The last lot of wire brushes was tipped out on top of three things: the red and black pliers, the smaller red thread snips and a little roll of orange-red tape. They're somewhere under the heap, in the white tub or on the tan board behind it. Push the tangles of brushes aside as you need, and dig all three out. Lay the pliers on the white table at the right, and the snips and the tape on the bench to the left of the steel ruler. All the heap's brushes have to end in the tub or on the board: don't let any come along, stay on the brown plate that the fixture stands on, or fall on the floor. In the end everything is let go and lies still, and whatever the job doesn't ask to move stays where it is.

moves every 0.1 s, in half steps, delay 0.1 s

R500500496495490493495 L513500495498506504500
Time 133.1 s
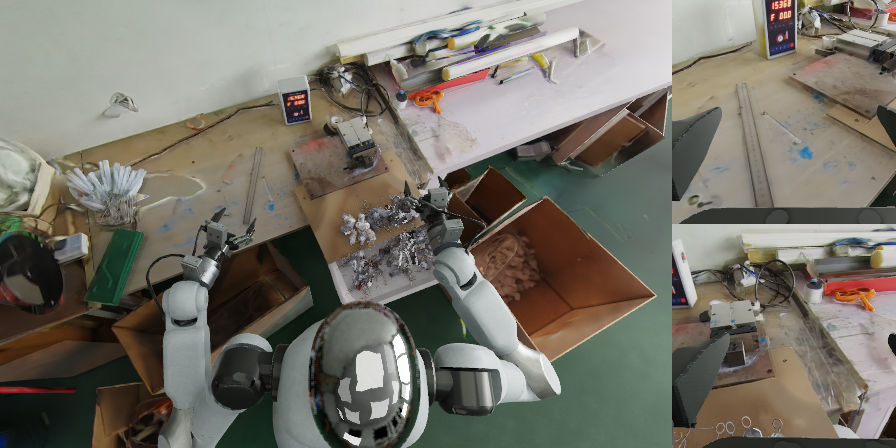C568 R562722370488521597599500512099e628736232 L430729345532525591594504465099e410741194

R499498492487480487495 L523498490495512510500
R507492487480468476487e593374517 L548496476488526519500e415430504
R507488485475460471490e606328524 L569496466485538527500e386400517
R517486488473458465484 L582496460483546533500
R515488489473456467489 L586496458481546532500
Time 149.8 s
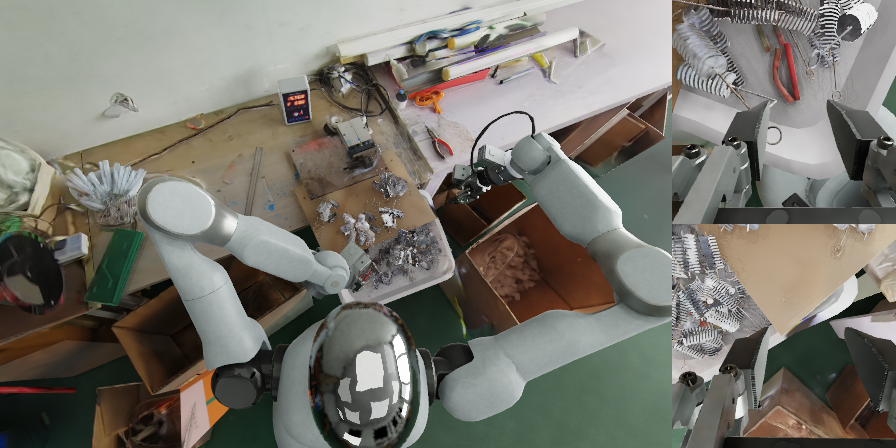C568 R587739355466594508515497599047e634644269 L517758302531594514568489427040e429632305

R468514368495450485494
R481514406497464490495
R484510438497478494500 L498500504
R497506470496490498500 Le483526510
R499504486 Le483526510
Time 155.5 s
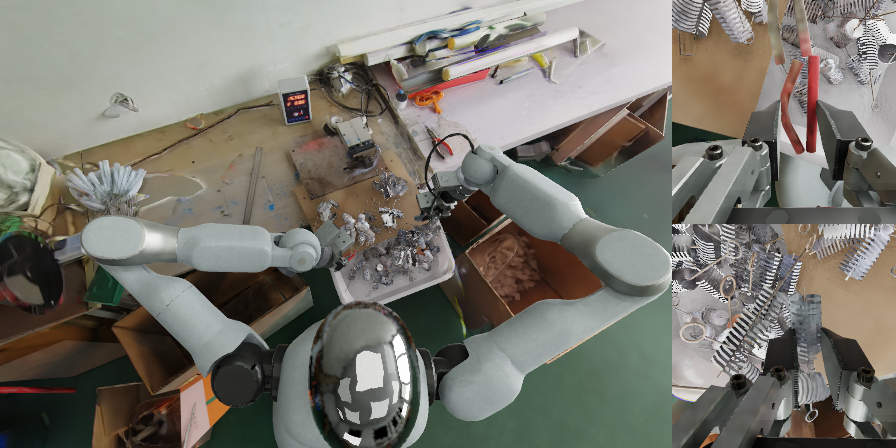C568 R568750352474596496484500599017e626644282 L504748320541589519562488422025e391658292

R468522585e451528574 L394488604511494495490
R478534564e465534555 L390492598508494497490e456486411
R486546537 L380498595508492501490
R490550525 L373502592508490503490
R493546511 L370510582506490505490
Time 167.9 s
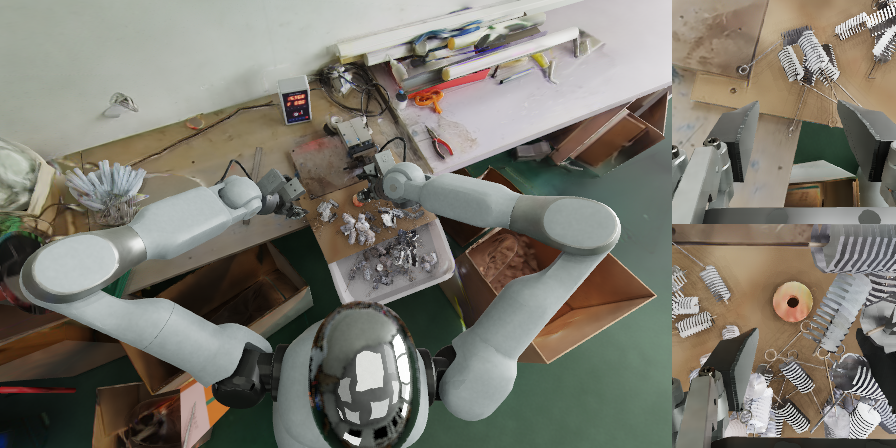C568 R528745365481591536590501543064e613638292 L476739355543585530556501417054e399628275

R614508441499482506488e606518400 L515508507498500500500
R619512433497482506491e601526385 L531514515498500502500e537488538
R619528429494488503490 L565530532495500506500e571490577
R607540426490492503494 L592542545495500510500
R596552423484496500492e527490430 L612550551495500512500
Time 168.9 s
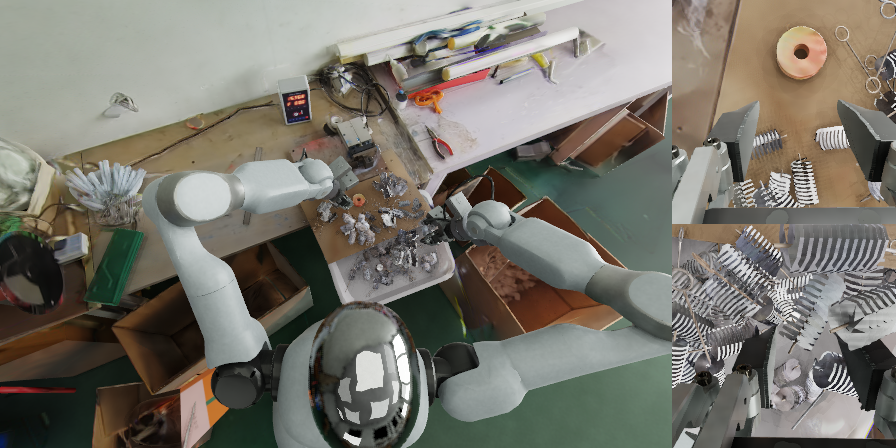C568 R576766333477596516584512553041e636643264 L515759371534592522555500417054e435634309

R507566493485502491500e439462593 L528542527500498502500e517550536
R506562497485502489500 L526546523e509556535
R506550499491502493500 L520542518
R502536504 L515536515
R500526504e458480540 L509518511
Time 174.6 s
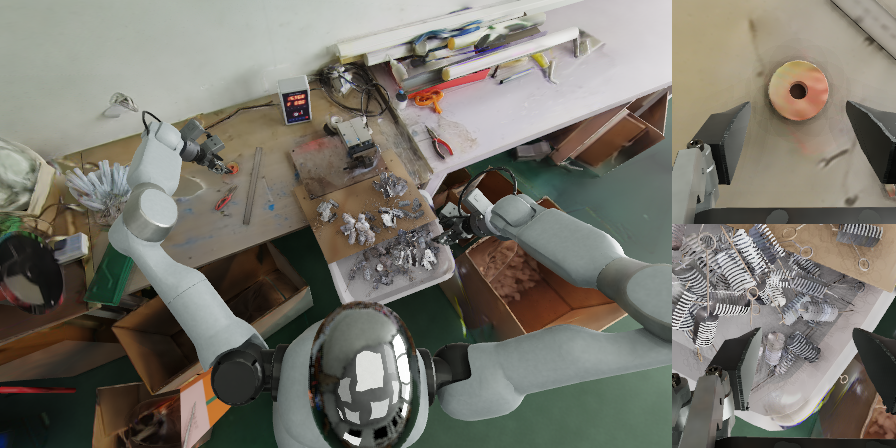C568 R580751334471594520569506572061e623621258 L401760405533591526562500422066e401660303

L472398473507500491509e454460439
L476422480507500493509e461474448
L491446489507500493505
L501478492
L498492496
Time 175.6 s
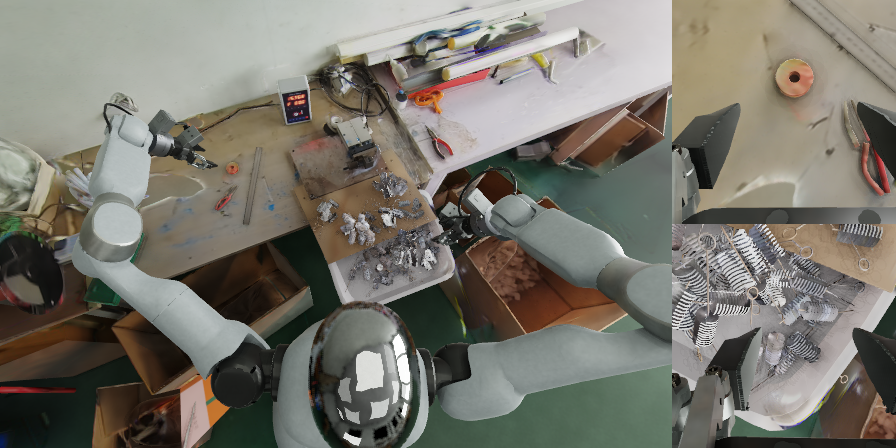C568 R580751334471594520569506572061e623621258 L397743400538587531562501422078e393653293

hold
hold
hold
hold
hold
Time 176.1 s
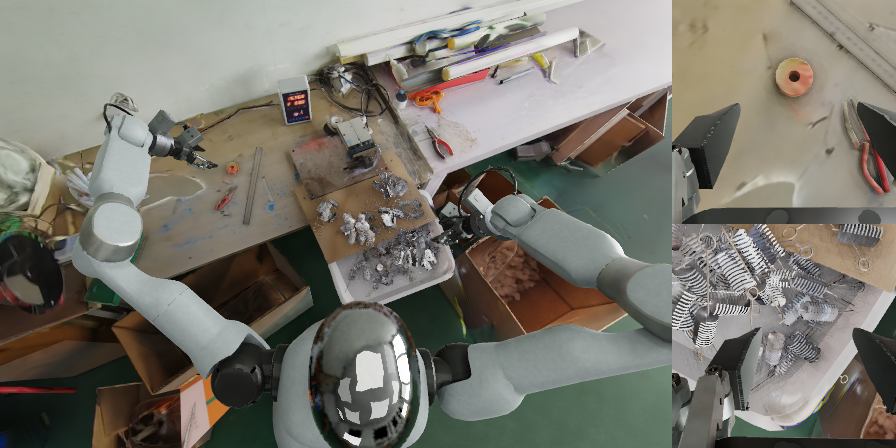C568 R580751334471594520569506572061e623621258 L397743400538587531562500422078e393653293

hold
hold
hold
hold
hold
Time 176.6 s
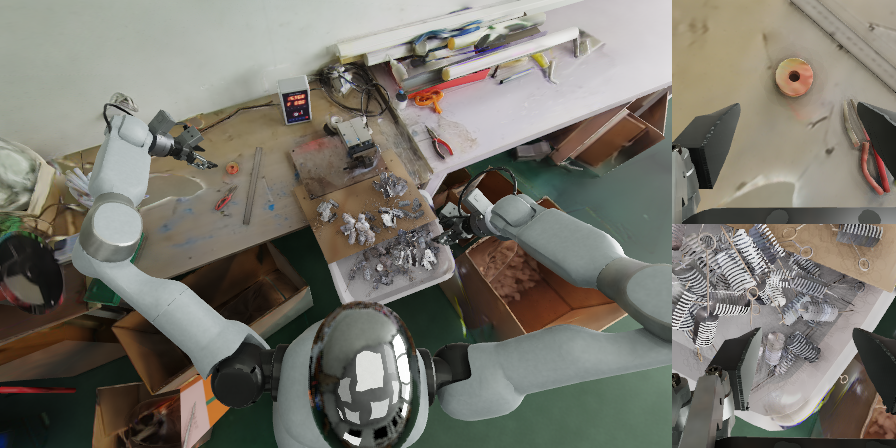C568 R580751334471594520569506572061e623621258 L397743400538587531562500422078e393653293

done
